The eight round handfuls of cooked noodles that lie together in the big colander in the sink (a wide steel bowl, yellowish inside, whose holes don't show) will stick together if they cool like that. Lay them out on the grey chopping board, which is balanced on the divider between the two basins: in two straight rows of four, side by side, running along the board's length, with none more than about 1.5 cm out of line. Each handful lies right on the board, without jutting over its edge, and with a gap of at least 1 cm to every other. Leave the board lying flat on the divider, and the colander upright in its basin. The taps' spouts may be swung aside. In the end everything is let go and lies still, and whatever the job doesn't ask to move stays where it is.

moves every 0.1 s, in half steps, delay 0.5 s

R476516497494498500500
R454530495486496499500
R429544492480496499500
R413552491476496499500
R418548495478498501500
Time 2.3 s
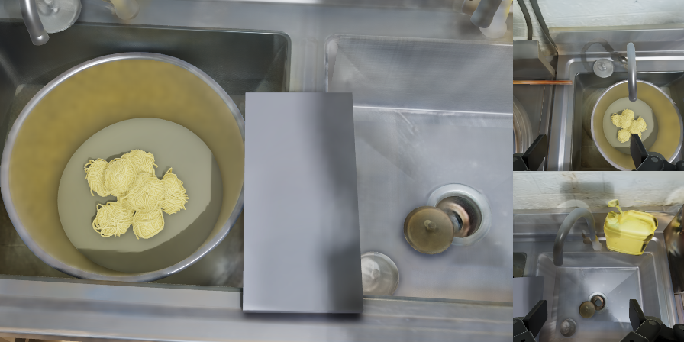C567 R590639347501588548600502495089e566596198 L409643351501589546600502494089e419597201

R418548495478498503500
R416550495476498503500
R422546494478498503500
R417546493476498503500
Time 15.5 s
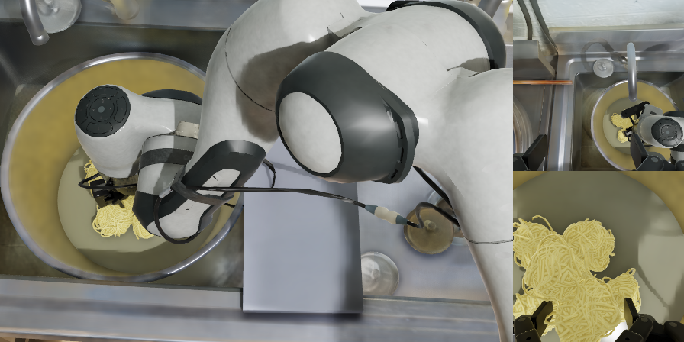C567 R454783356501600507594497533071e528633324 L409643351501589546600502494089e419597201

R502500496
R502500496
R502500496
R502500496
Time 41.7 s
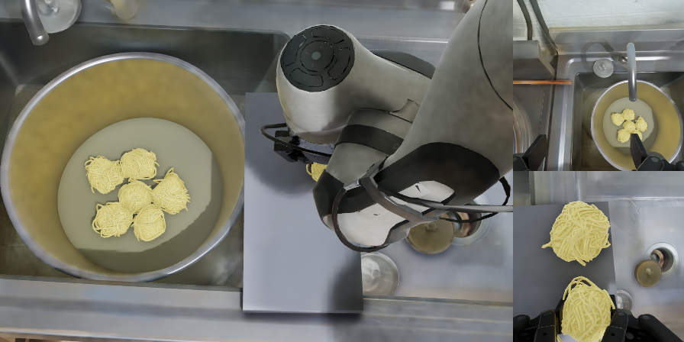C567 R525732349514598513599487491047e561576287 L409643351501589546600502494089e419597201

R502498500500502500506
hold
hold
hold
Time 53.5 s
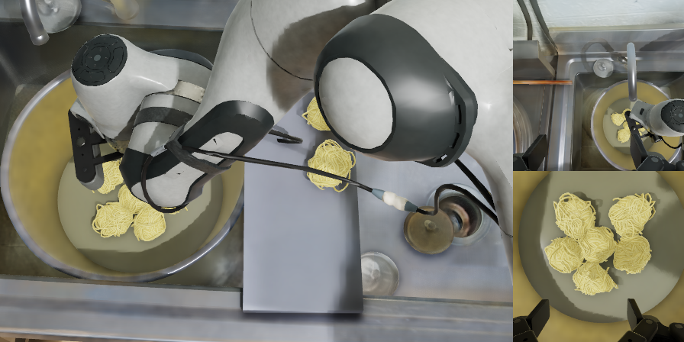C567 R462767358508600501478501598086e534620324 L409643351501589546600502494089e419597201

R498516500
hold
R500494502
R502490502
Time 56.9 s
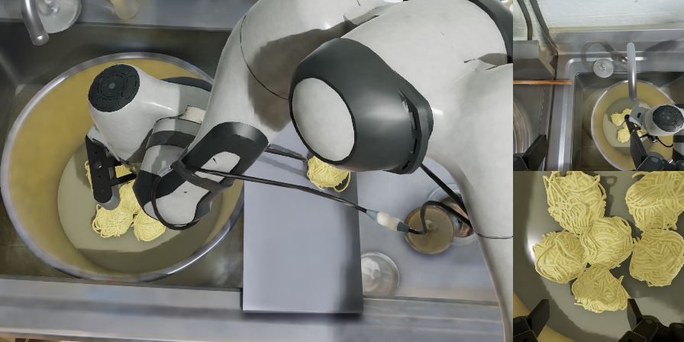C567 R465784356510599498477505597086e531631326 L409643351501589546600502494089e419597201

R487544513
R485538515
R485534515
R483530515
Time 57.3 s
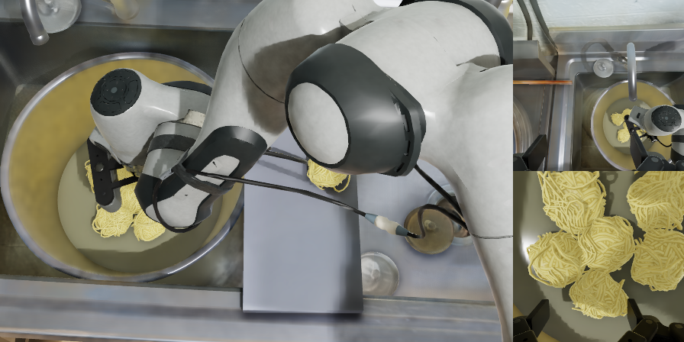C567 R466787356510599498477505597086e530633326 L409643351501589546600502494089e419597201

R483528515
R483528515
R485526513
R489520511
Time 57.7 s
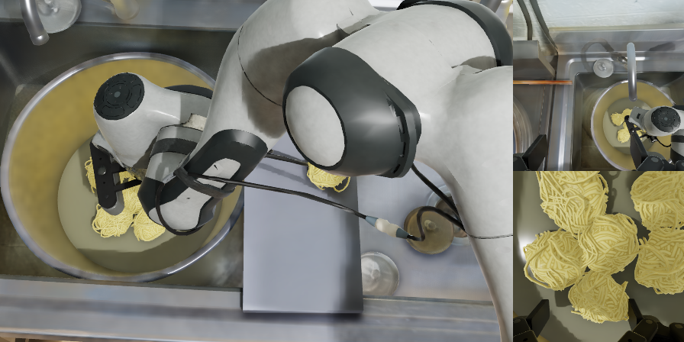C567 R466789356510599498477505597086e530635326 L409643351501589546600502494089e419597201

R492510508
R496502506
R500494504
R502492502
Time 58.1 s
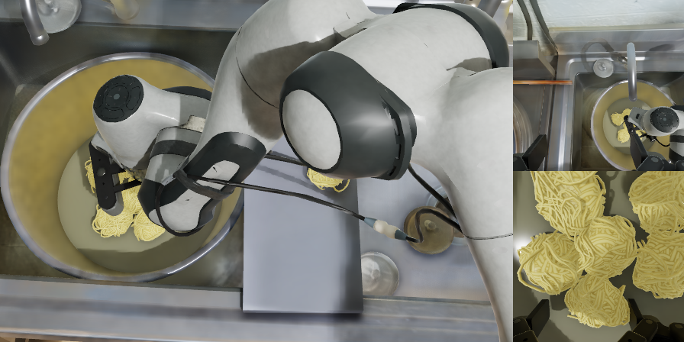C567 R465790357510600499476504597086e529636326 L409643351501589546600502494089e419597201

R504492498
R504492498
R504492498
R504492498
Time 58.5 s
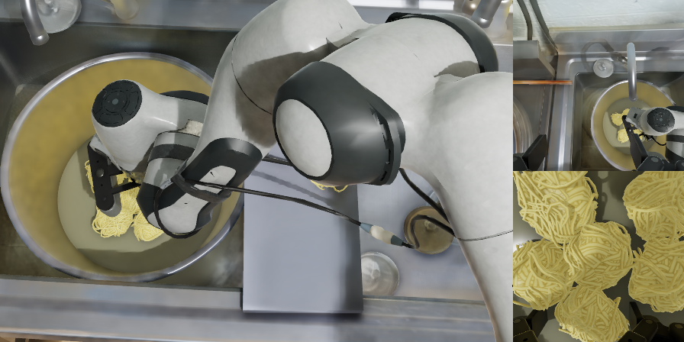C567 R464793358509600500476502597086e528640326 L409643351501589546600502494089e419597201

R504492498
R504492498
R506494498
R506494496
R506496494
R506496494
R506498494
R506498496
R504498498
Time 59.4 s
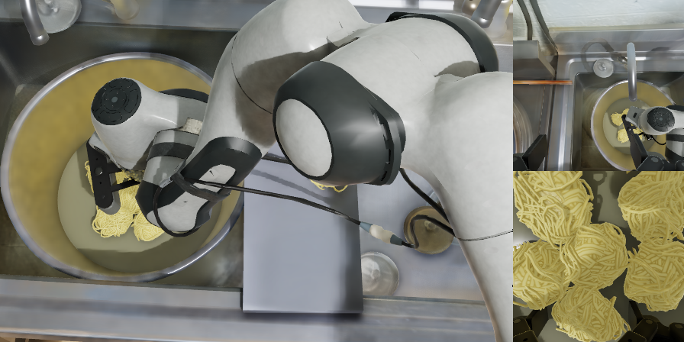C567 R463793359509600500477502597086e528640326 L409643351501589546600502494089e419597201

hold
hold
hold
hold
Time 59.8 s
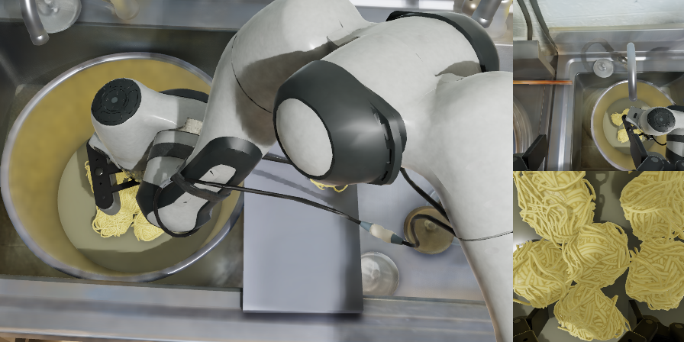C567 R464793358509600500476502597086e528639326 L409643351501589546600502494089e419597201

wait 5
R500502498498500500460
R500502498498500500460
R500502498498500500460
R498502498498500502460
R498502498498500502460
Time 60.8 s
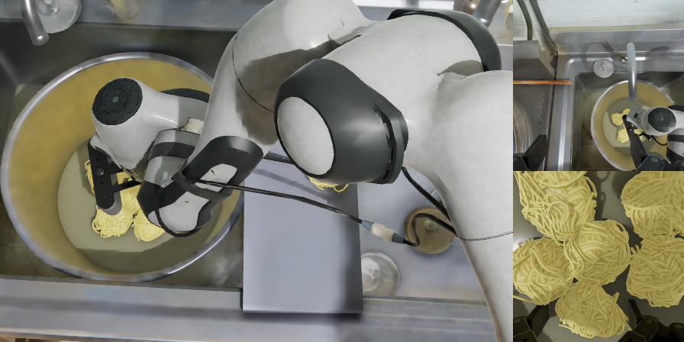C567 R464792358509600500477502597086e528639326 L409643351501589546600502494089e419597201

R498502498498500502460
R498502498500500502460
hold
R498502498
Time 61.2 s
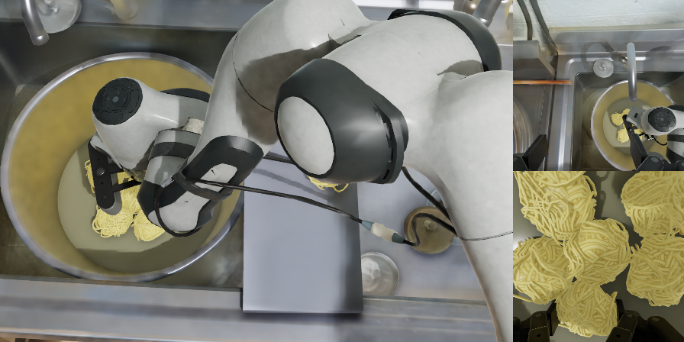C567 R464792358509600500477502597060e528639326 L409643351501589546600502494089e419597201

R498502498
R498502498
R500482496
R502464494
R509428489
R515392489
R523366487500508498490
R533352482500516498490
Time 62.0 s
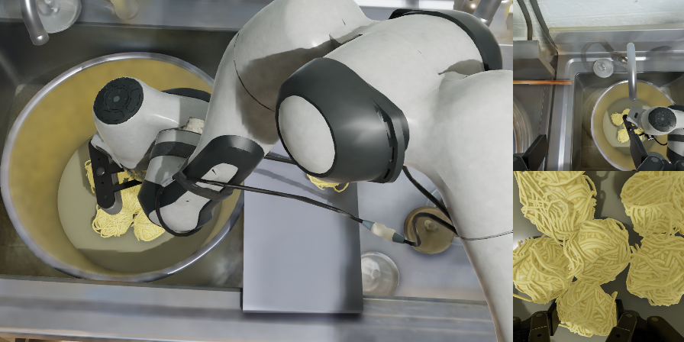C567 R464792358509600500477502597059e529638326 L409643351501589546600502494089e419597201

R541350476500524496490
R546352471500528494490
R548356469500530494490
R546360469500532494490
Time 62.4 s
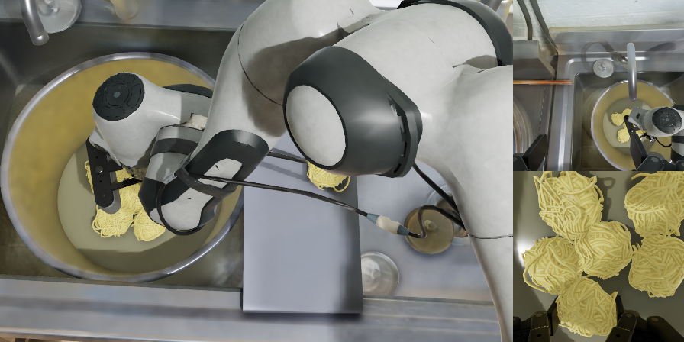C567 R464786357507600499476502597059e530632326 L409643351501589546600502494089e419597201

R548362469500532496490
R548362469500534496490
R556366467502534496490
R560368466502536496490
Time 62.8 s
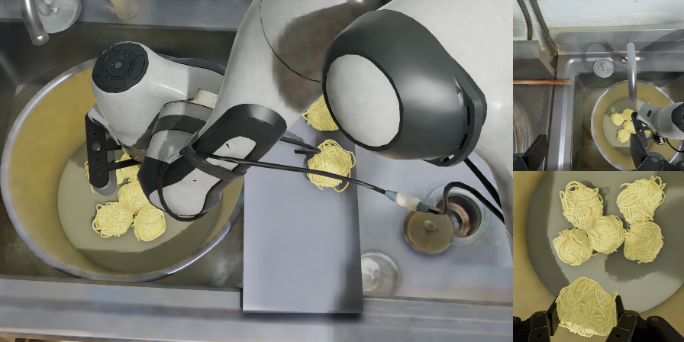C567 R468766354507600498486502599059e537615322 L409643351501589546600502494089e419597201

R572374464502536496490
R580380461502538496490
R592392459504538498490
R598402458504538498490
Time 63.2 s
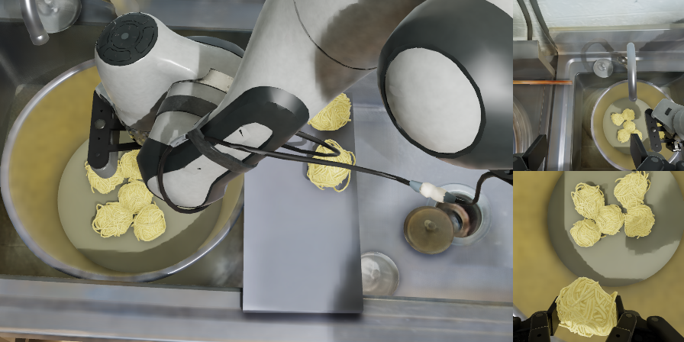C567 R473748350507600496500504600059e544599314 L409643351501589546600502494089e419597201

R598418460506536498490
R594430465506532498490
R576442472506524500490
R571452476506520502490
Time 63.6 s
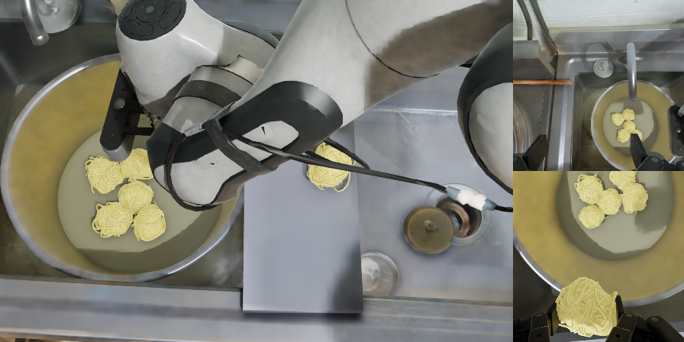C567 R483732345507600494517505598059e551586302 L409643351501589546600502494089e419597201

R569458476506520504490
R561464482506516504490
R565468484508516504490
R567472484508518504490
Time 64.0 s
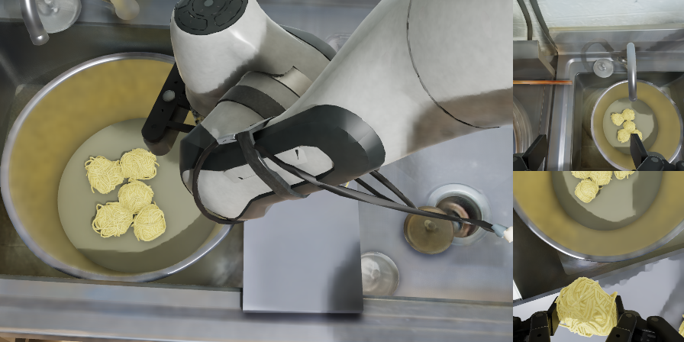C567 R498723337508599492536504593059e557576286 L409643351501589546600502494089e419597201

R559474489508516504490
R554494493508514506490
R542510498508512506490
R530522500506510506490
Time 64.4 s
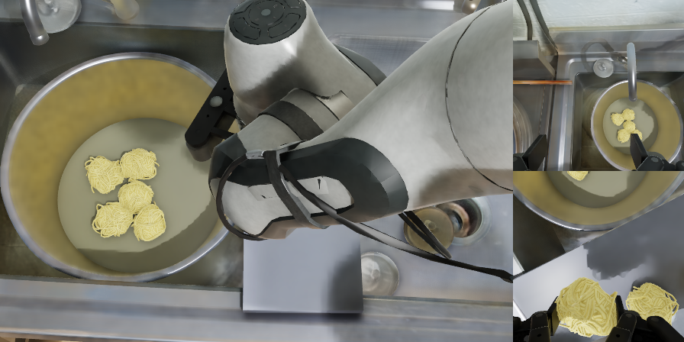C567 R509721332508599491545505589059e559572274 L409643351501589546600502494089e419597201

R514516505504506506490
R497518514504504506490
R481518519504502508490
R475522521502500506490
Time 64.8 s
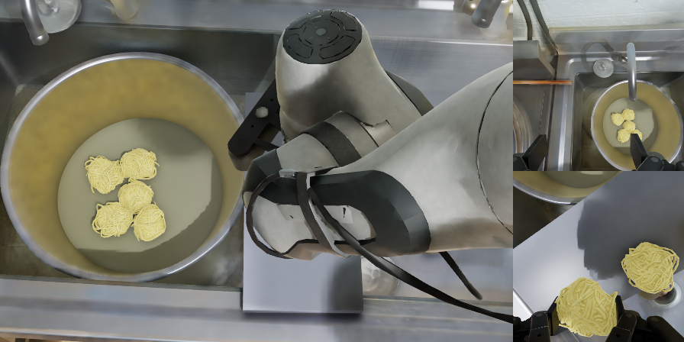C567 R522721327509599491554503584059e560571264 L409643351501589546600502494089e419597201

R473524522
R471524522
R469522522
R469520524
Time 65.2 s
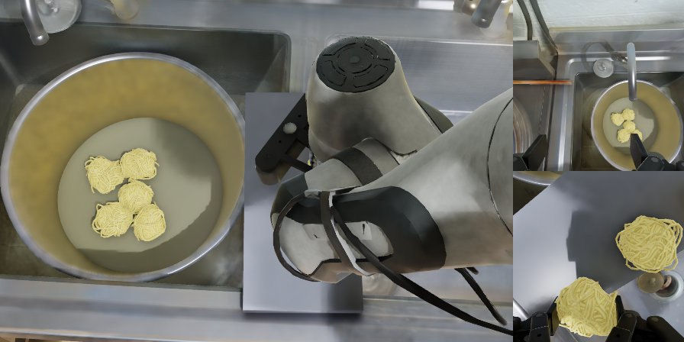C567 R529725324509599492557502582059e560571263 L409643351501589546600502494089e419597201

R469518524
R469516526
R470510528
R470504528502502506490
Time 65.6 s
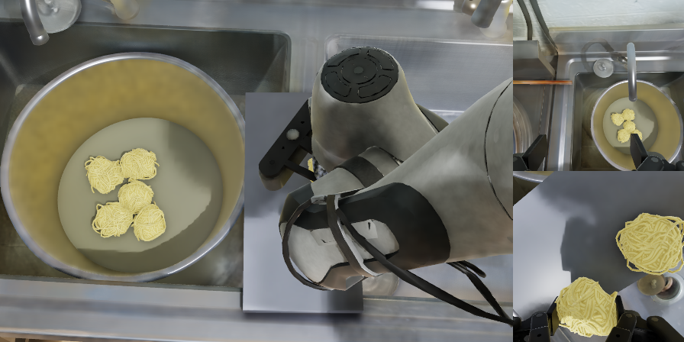C567 R529729324508599492557502582059e560571268 L409643351501589546600502494089e419597201

R470500530502502506490
R472498530
R472496530
R472496528
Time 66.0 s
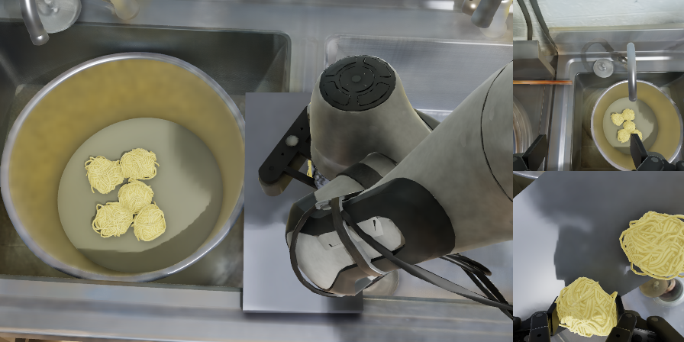C567 R529732323508599492557502582059e560572273 L409643351501589546600502494089e419597201

R475498525
R481500519
R486502509
R494502502
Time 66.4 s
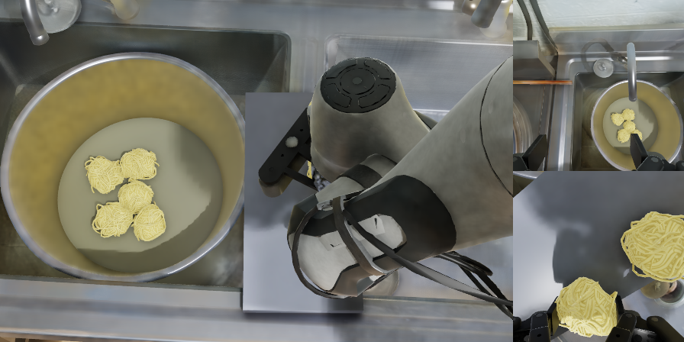C567 R529733324507599492557502582059e561572274 L409643351501589546600502494089e419597201

hold
hold
R502496498
R502496498
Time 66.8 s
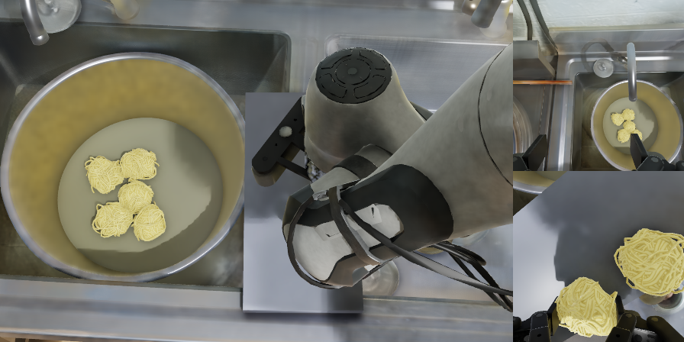C567 R526732327506600493557502582059e561572276 L409643351501589546600502494089e419597201

R502496498
R502496498
R502496498
R502496498
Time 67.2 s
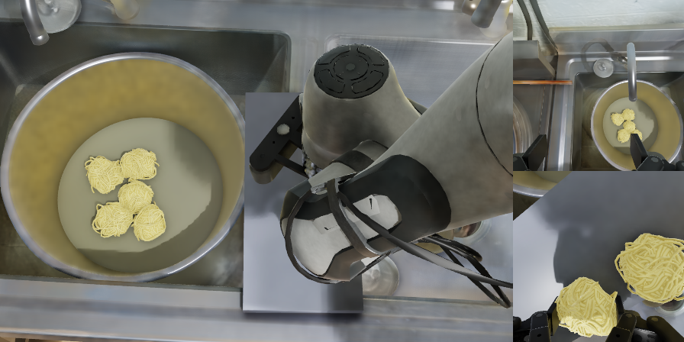C567 R525733327505600492557503582059e561573278 L409643351501589546600502494089e419597201

R502496498
R504496500
R504496500
R506496500
R506496500
R506496500502500498514
R506496500502500498513
R506498498500500498513
R504500496500500498507
R504500496
R504502496
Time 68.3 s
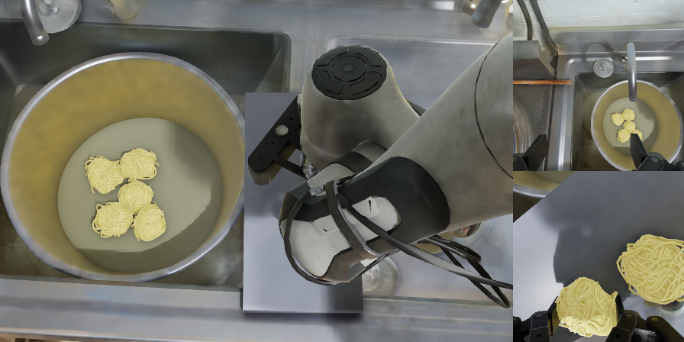C567 R525733327505600493557503582059e561573277 L409643351501589546600502494089e419597201

hold
hold
hold
hold
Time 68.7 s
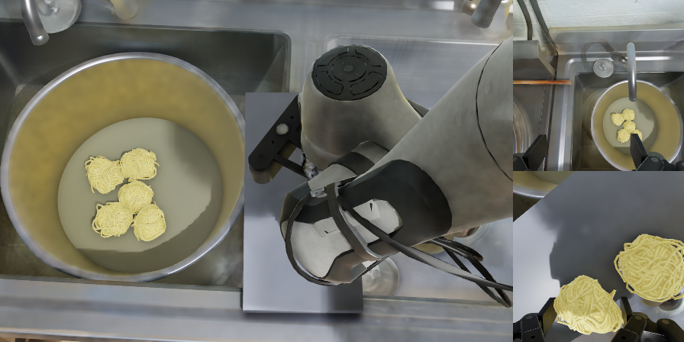C567 R525732327505600494557502582072e561572277 L409643351501589546600502494089e419597201

hold
R498482500
R498462500
R496426502
R492394502
R470380508
R449378513504496504500
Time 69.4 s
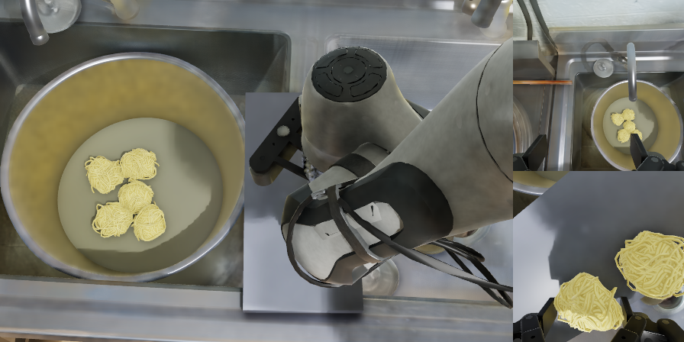C567 R526733327506600493557502582072e561572275 L409643351501589546600502494089e419597201

R421414515502496504500
R401454516500496506500
R401488512496500506500
R393508512492500506506
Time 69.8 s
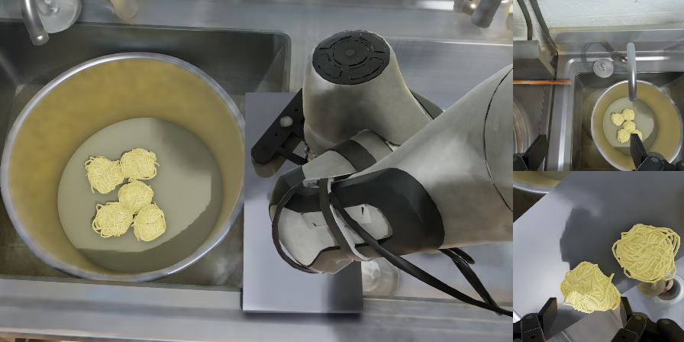C567 R527727326507599491559503581072e560571268 L409643351501589546600502494089e419597201

R387518515488500505506
R391522516488500503505
R385528519486502505500
R381532521486502505500
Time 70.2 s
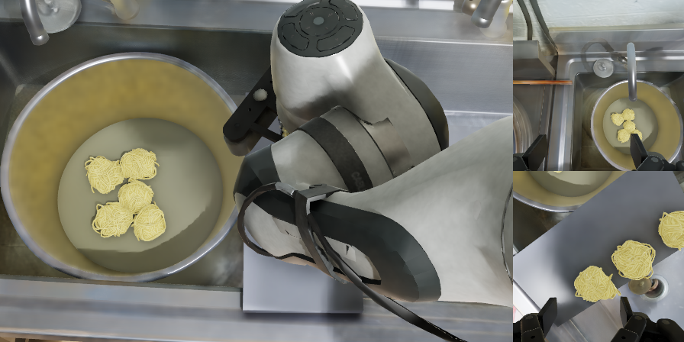C567 R519710329510600498557496582072e561571251 L409643351501589546600502494089e419597201

R389532520486502505500
R387538521486502505505
R383542519486502505505
R391544516488502505505
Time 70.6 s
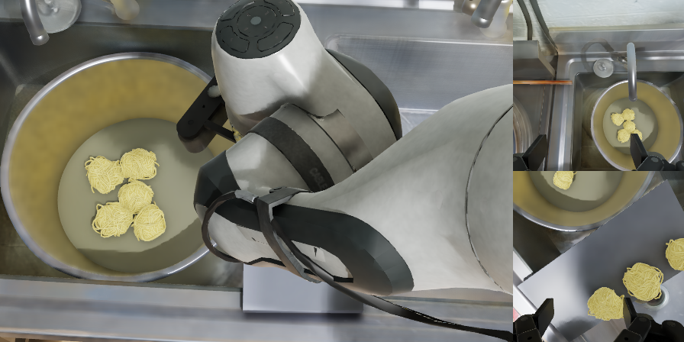C567 R508709330511599499557494582078e559571258 L409643351501589546600502494089e419597201

R389552514486502505500
R391562516488502503500
R401562518488502503500
R405572517488502503500
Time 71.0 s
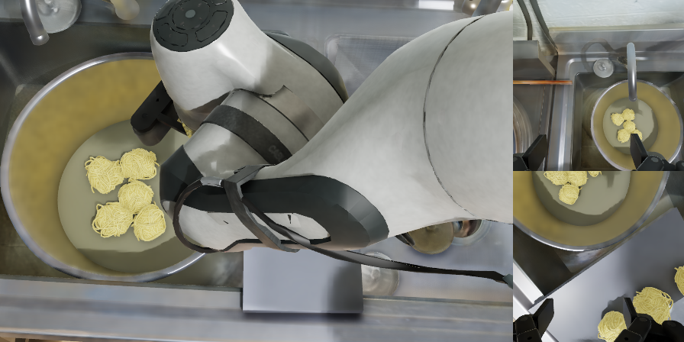C567 R496712333512599499557494582080e557572271 L409643351501589546600502494089e419597201

R407582519488502503500
R417580519488502501500
R421590519488502501500
R423596518490502501500
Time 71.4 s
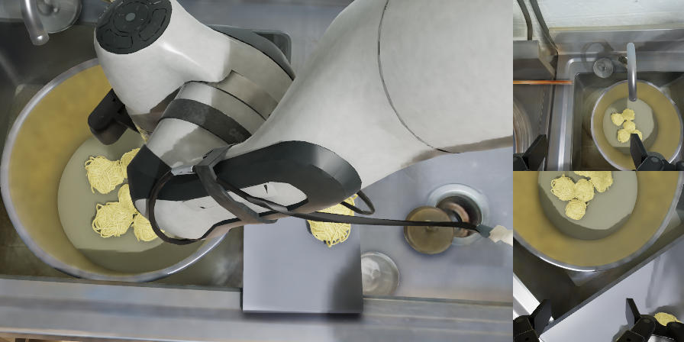C567 R485715335512599499557493582083e554576284 L409643351501589546600502494089e419597201

R431594518490502501500
R435602516490504501500
R437608518490504501500
R443602515492502500500
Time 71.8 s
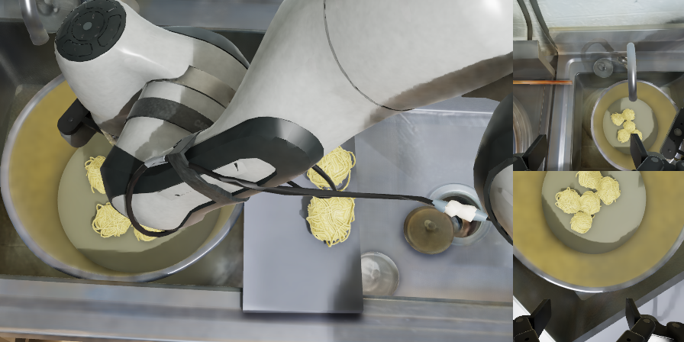C567 R474724338513599499557494582083e548583297 L409643351501589546600502494089e419597201

R445608515492502500500
R445614515492502500500
R451608515494504500500
R451614515494504502500
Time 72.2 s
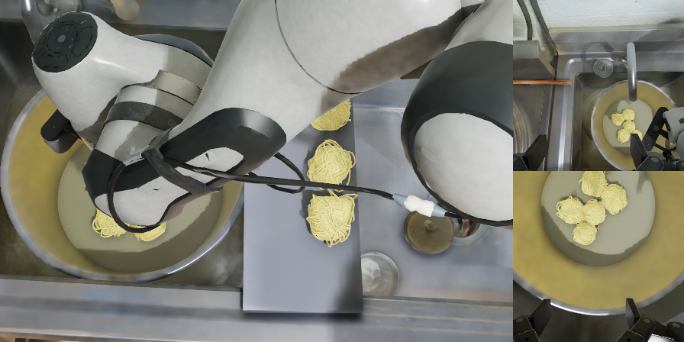C567 R467734340514599498558494582083e541592305 L409643351501589546600502494089e419597201

R451614513494504502500
R453608513494502502500
R460590508494502504500
R464582508494502504500
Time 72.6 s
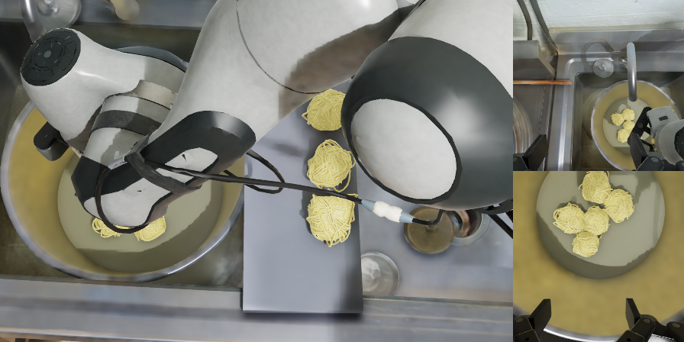C567 R462745342516599497558493582083e534601311 L409643351501589546600502494089e419597201

R470574506494502504500
R474570505494502504500
R476568503494502504500
R478564501494502504500
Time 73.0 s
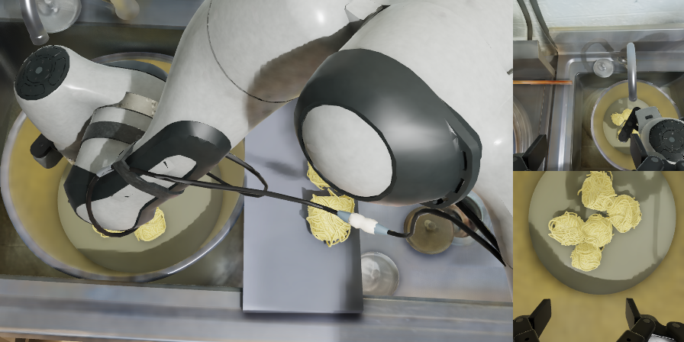C567 R458756344517598497558492581083e528611314 L409643351501589546600502494089e419597201

R478562501494502504500
R480560499494502504500
R480558499496502504500
R482558499496502504500
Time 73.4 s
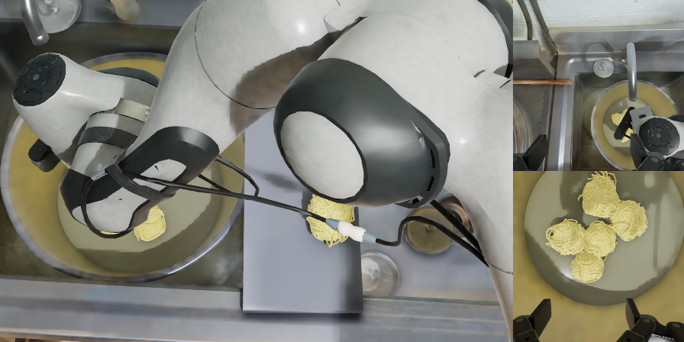C567 R456762345518598497558493581083e526616316 L409643351501589546600502494089e419597201

R482554499496502504500
R484548497494502504500
R486544497494502504500
R488542497494502504500
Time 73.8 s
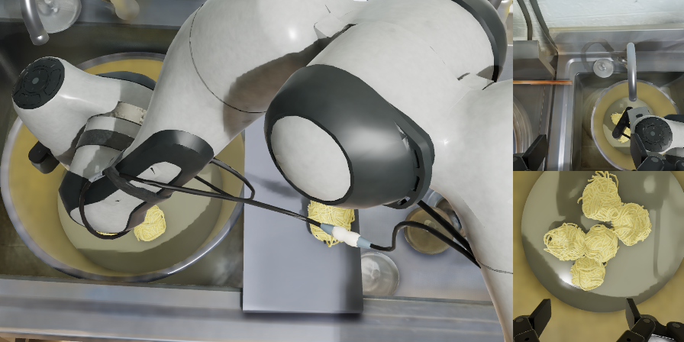C567 R455765346518598496558493581083e524619316 L409643351501589546600502494089e419597201

R490540495494502504500
R490540495494502504500
R490538495494502504500
R494530494
